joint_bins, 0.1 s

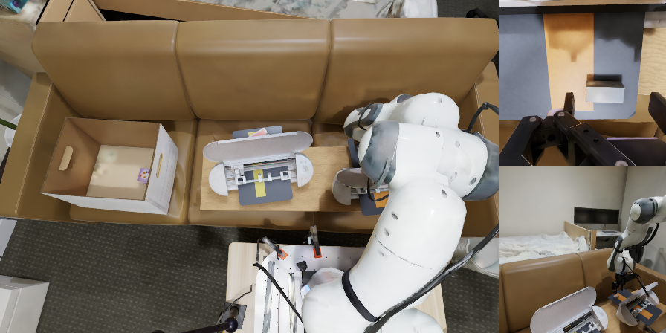R joints -14 54 -7 -110 15 161 -36, 533 -233 173, -2 -2 -100, -7 100 -2, 76. Camera 155 203 1242, 26 4 -96, 0 -100 -4

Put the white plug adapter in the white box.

129 128 128 128 128 128 129 219
